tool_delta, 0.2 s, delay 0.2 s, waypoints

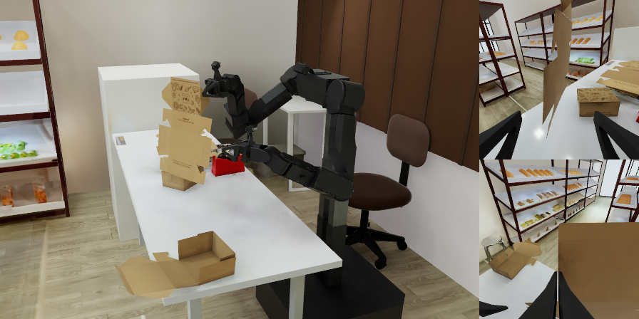R -140 360 1752, -60 17 -78, -79 0 61, 1. L -42 560 1662, -90 -1 43, 42 9 90, 79. Camera 827, 0 34 94, 100 0 0

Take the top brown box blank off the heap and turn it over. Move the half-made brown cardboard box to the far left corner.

R505498500499501500499 L496501501502499499501
